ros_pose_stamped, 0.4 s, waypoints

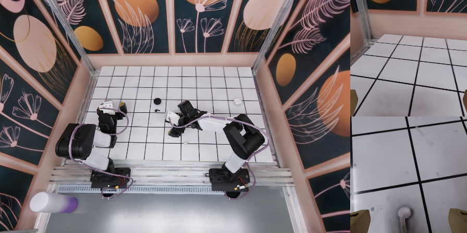R 252 -7 63, 15 66 -74, 98 -19 3, 70. L 360 324 118, 97 17 -15, 17 -99 1, 93. Camera -186 -53 947, 49 2 -87, 1 -100 -2
right_pose: {position: {x: 0.2525, y: -0.0068, z: 0.0632}, orientation: {x: -0.716, y: -0.598, z: -0.286, w: 0.219}}
right_gripper: {position: 0.0696}
left_pose: {position: {x: 0.3600, y: 0.3244, z: 0.1179}, orientation: {x: -0.756, y: -0.066, z: -0.649, w: 0.054}}
left_gripper: {position: 0.0930}

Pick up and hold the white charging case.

right_pose: {position: {x: 0.2743, y: -0.0655, z: 0.0686}, orientation: {x: -0.823, y: -0.458, z: -0.294, w: 0.164}}
right_gripper: {position: 0.0705}
left_pose: {position: {x: 0.3600, y: 0.3244, z: 0.1181}, orientation: {x: -0.756, y: -0.067, z: -0.649, w: 0.053}}
